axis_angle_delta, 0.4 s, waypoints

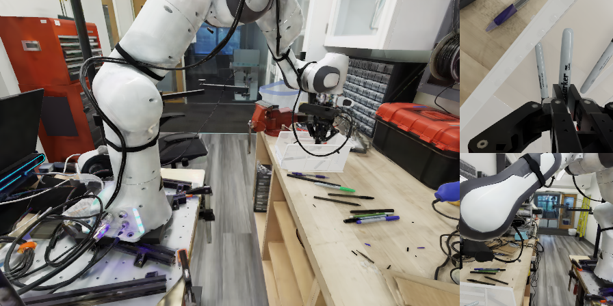R 603 337 90, 0 -2 -100, -63 78 -2, 11. Camera 209 -485 469, 3 89 -45, 100 -2 2

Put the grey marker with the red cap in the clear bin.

position: 0.5 0.0 -3.8; rotation: 0.16 0.03 0.99 7.5; gripper: 0.0
